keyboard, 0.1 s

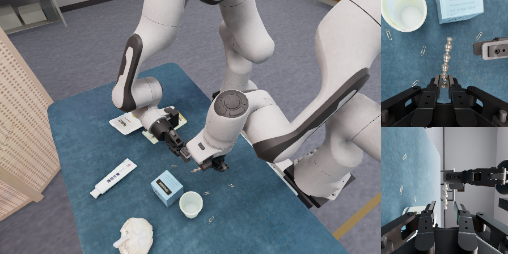R -17 652 381, 66 14 -74, 7 -99 -13, 29. L 65 646 352, -6 99 12, -55 -14 82, 12. Camera 795, 0 79 61, 100 0 0

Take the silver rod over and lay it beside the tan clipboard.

L> a1 r1 w2 q1 x12
